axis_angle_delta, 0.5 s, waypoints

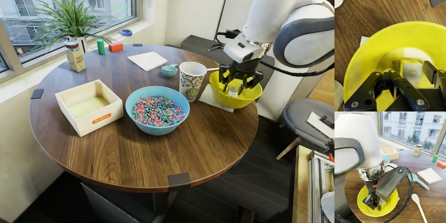R 467 -101 29, 7 -19 -98, -95 -32 -1, 49. Camera 409 500 391, 34 -66 -67, -85 -53 9

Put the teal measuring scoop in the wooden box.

position: 4.9 0.0 9.3; rotation: -0.87 -0.16 -0.46 1.9; gripper: 5.0
